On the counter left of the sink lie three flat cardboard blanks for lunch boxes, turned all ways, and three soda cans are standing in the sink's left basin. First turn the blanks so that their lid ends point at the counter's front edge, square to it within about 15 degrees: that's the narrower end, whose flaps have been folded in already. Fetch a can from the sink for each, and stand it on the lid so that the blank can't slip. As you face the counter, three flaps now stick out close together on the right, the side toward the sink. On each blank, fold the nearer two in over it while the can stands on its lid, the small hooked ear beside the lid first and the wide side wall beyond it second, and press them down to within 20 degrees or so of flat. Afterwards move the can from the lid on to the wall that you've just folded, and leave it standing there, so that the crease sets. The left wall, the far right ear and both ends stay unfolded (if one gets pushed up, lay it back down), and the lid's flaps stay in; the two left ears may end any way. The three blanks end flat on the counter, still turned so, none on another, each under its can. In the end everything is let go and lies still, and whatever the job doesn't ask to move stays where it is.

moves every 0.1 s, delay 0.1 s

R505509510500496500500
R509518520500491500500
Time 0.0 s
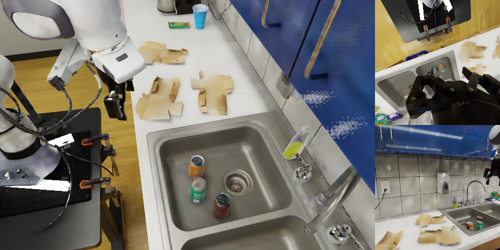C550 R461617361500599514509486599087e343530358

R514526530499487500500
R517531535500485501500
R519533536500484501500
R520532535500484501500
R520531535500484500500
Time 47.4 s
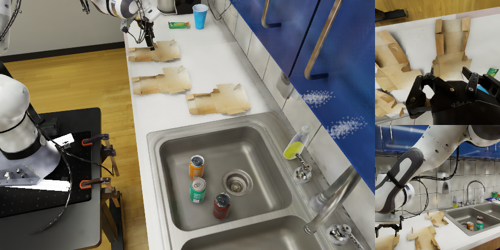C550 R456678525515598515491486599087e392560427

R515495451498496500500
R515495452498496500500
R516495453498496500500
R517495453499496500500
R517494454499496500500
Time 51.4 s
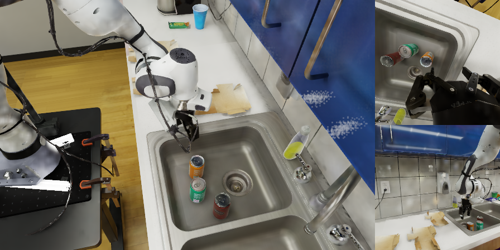C550 R498686390502600502449499586087e413541380

R531519470
R527514480
R525512484499500500500
R524510487
R523509487
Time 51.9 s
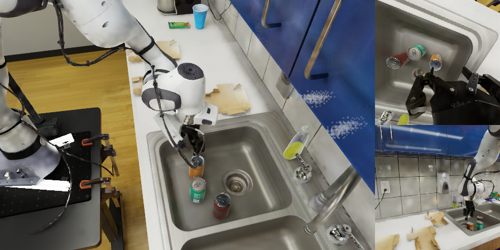C550 R501691381500600502446499584087e418544378

R523509486
R522509486
R522508487499501499500
R521508487
R521508488499500499500
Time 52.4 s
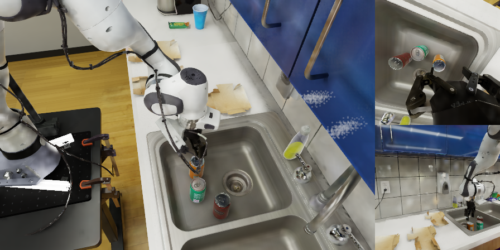C550 R503693378500600501446499584087e420546377

R521507489
R521506491
R520505493
R519505494
R519504495
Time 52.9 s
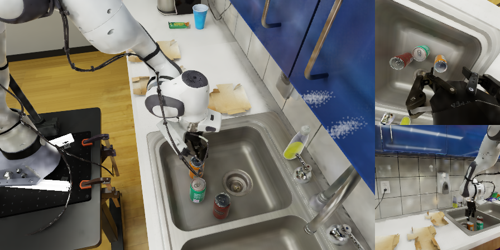C550 R503694376500600501445499583087e421547377

R519504495
R517504495
R513503496
R507502498
R503500499
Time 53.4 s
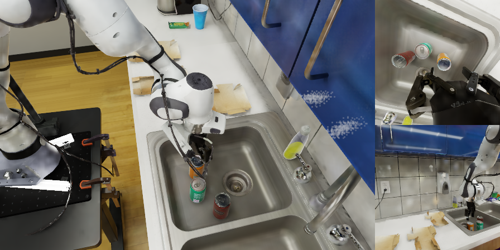C550 R508695375501600500445500584087e423549377

R500498500
R498497500
R497497500
R497497501
R496498501
R496498501
R497498501
R497497501
R497497501
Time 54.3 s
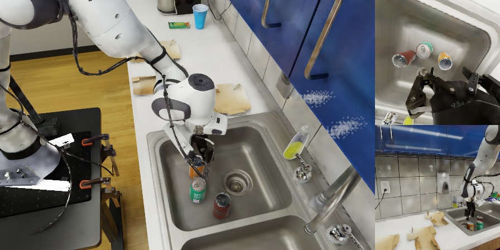C550 R509696375501600500445500584087e424549377

R498497501
R498498500
R498498500
R498499500
R498500500
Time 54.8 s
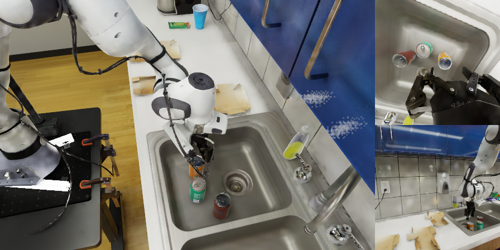C550 R509695375501600500446500584087e424549377

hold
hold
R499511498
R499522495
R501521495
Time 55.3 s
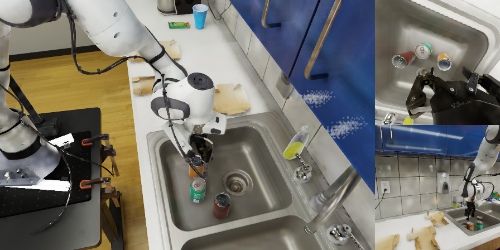C550 R507695375500600500446500584087e424549377

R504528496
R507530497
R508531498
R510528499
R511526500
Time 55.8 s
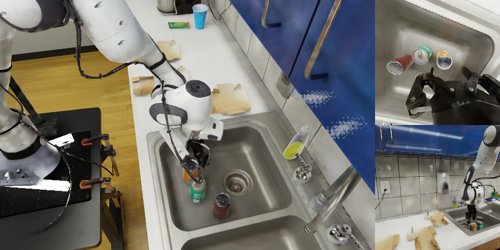C550 R505702374499600499447500585087e426552378

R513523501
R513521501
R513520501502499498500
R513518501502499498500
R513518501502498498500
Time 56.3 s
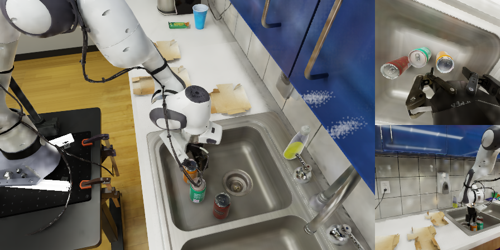C550 R504707374499600499447500585087e429554378

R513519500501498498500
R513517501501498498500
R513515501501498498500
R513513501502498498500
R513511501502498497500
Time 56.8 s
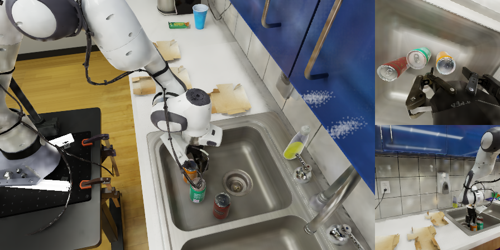C550 R505709373498600499448500585087e430556378

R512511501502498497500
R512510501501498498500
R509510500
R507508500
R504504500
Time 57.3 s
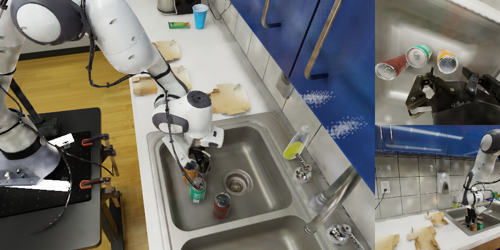C550 R507711374500600500447500585087e432558377

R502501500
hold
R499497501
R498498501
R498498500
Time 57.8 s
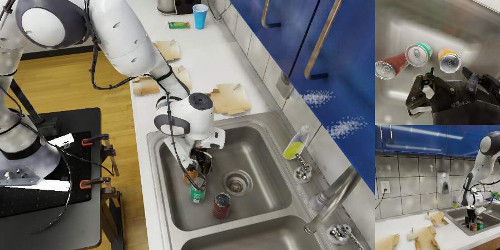C550 R508712374500600500446500584087e432559377

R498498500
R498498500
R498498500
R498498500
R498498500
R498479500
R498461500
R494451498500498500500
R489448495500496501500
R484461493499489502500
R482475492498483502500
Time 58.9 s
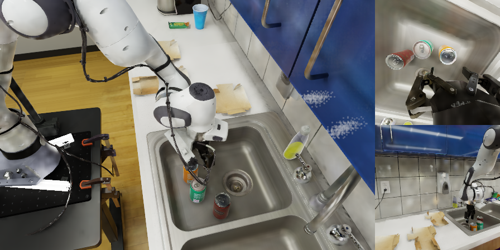C550 R510701374502600502445499583087e428553376

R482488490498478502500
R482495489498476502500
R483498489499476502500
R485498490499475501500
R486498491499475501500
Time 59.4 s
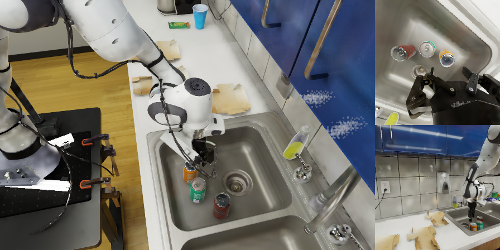C550 R506697372501600501425499566087e424548373

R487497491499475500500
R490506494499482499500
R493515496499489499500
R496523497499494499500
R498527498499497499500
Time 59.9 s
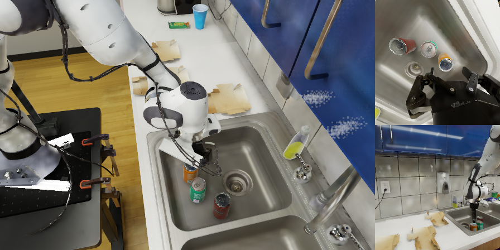C550 R502698370500600502412499548087e424548370

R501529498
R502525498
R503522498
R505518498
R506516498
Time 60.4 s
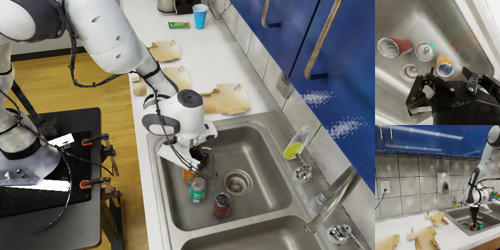C550 R500706370500600501412499547087e427551370

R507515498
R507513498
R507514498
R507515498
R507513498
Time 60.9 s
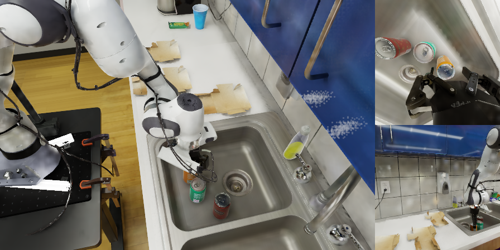C550 R500708370500600501412499547087e429553370

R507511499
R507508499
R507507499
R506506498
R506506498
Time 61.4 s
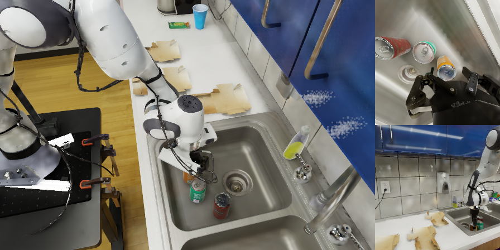C550 R501710370500600501412499547087e430555370

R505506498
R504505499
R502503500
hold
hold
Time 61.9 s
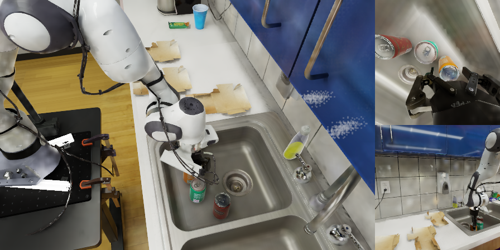C550 R502712370500600501411500546087e431556370

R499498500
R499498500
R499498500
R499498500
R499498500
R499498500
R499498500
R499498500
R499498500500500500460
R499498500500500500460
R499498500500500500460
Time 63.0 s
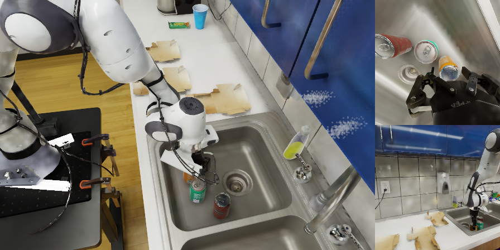C550 R502712370500600501411500546080e431556370

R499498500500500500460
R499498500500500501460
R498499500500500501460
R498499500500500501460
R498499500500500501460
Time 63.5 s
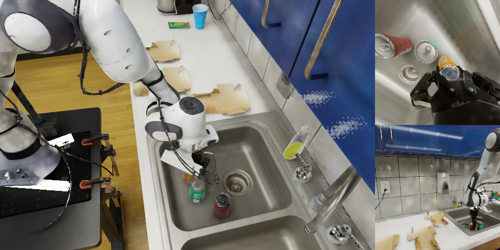C550 R503712370501600501411500546058e431556370

hold
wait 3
R499486500
R500473500
R500452499
R500436499
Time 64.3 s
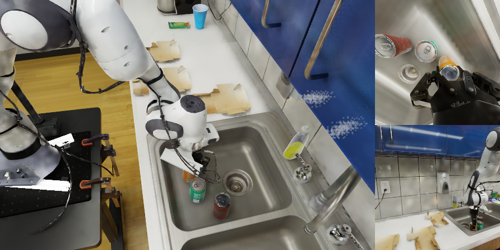C550 R502710370499600501411499546058e431555370

R498426498
R496422498
R493424500
R492428502
R490440511500501499490
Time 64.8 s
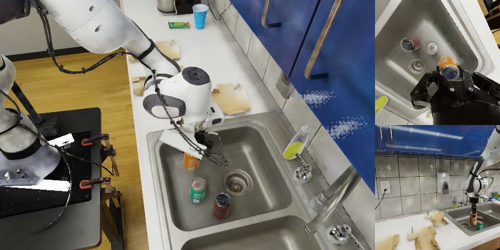C550 R503683370499600501411499546058e415541369

R489450518500502499490
R486464530500504499490
R484474538500506499490
R483484544500507499490
R483490547500507499490
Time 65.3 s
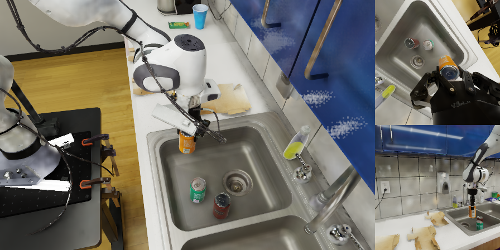C550 R499666377499600501413499550058e402533369

R483493547500507499490
R483494547500507499490
R484493546500507499490
R484492546500507499490
R485492546501507499490
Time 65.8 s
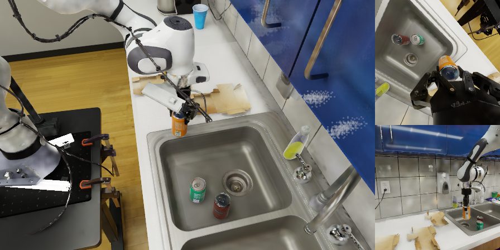C550 R492665394499600500418499558058e397531372

R485492547501507499490
R485492547501507499490
R484493547501507499490
R484493547500507499490
R484494547500507499490
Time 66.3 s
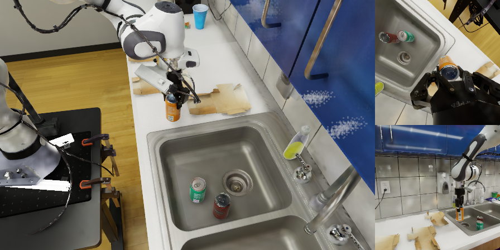C550 R485663411499600500424499565058e394531375

R485494548500507499490
R485495548501507499490
R486495548501507499490
R487495549501507499490
R488495550501507499490
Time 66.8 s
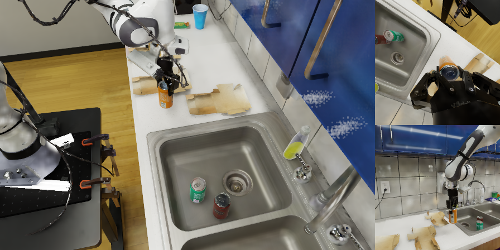C550 R478662427499600500430500572058e392530378

R489495551501507499490
R489497552501507499490
R490498552501508500490
R490501553501508500490
R491503554501507501490
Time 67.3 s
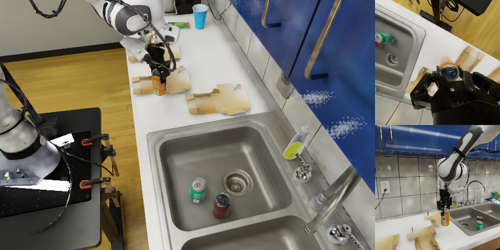C550 R471660442501600500438501578058e391530381

R491504555500507501490
R491505556500507501490
R491505557501507501490
R491506558501507501490
R490506557501507501490
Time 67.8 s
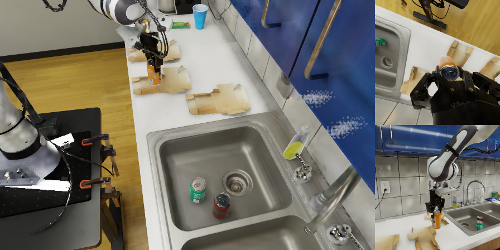C550 R464659459501600500445501584058e392532386

R490506557501507501490
R489506558501507501490
R489506558500507501490
R489506558500507501490
R488507559501507501490
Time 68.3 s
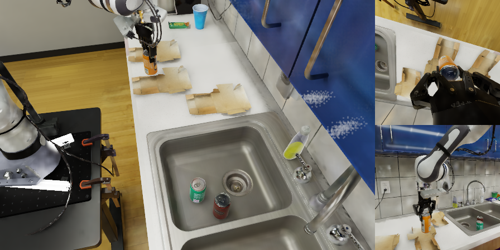C550 R458659475502600500453501588058e394535393

R488507559501507501490
R488508558501507502490
R487508558500507502490
R487508559500507502490
R487508559500507501490
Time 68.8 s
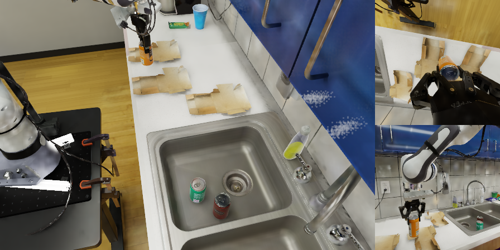C550 R452659492502600500462501592058e397539400

R486509560500507501490
R486510560501507501490
R486510560501507502490
R486513559500507502490
R486515558500507501490
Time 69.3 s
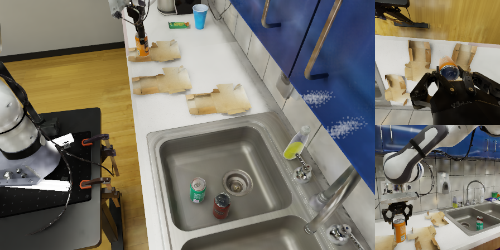C550 R445659509502600500470500596058e398545409

R491515545500505501490
R492517542500505501490
R493518539500505501490
R494518538500504501490
R495516531
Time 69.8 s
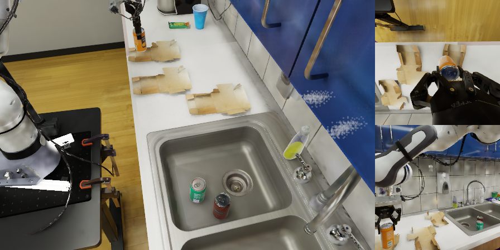C550 R441661521501600500478500597058e399552417

R495516528500502500490
R496516525
R496516524500502500490
R495515523
R496515521499502501490
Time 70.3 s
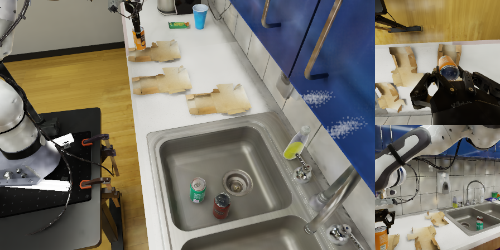C550 R439663527501600501481499598058e400557421

R496515520
R496515520
R495515520500501500490
R496514517
R496512514
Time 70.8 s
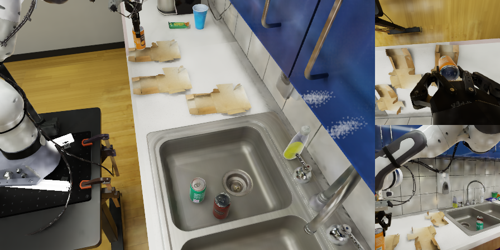C550 R438665531501600500483500599058e400560424

R497511512
R498510511
R498510510
R498511510
R497510509
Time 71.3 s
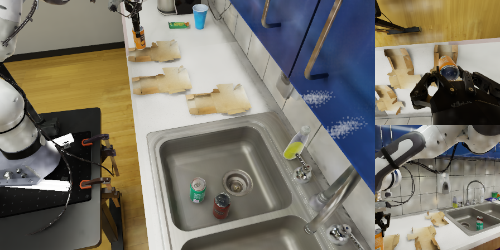C550 R438666532501600500483500599058e400561425

R497508507
R499504504
hold
R500497499
R499497499
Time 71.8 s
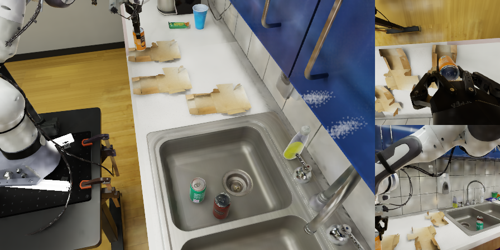C550 R438668534502600500483500599058e399564427

R498498498
R498499498
R498499497
R499499497
R499499497
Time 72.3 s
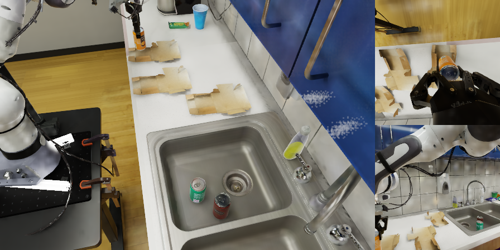C550 R438668535501600500483500599058e399564427

R499499497
R499499497
R500507499
R500514501
R501516502
R502519503
R502520505
R503519506
R503517507
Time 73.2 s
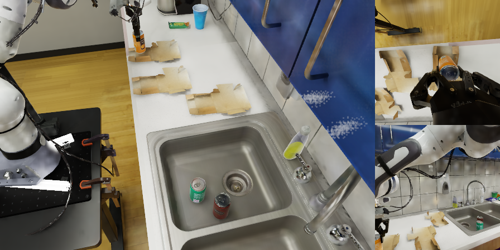C550 R437672533500600498483502599058e400566428

R503515508
R503515508
R503514508
R504513508
R504512508
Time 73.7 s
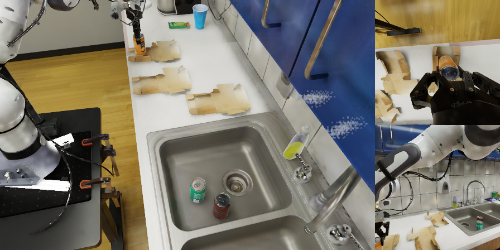C550 R437676533499600498484502599058e400567429

R504510508
R503508508
R503507508
R503507508
R503506507
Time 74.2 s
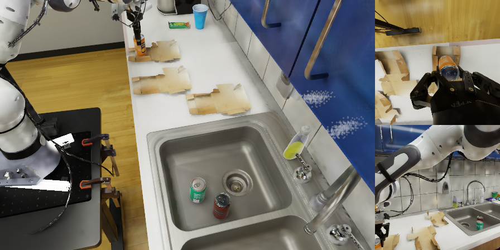C550 R437677534500600499484501599058e400568429

R502505505
R502502503500499499530
R502500503500499499530
R502499502500500499530
R502501501500500499522
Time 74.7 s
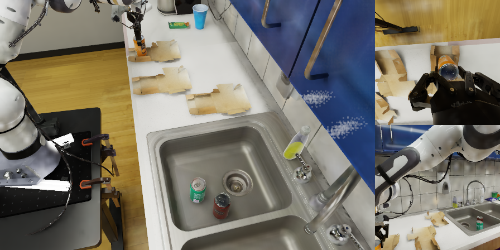C550 R438678535500600501483499599069e400569430

R501503499499500500514
R500503498499500500505
R500503499
hold
hold
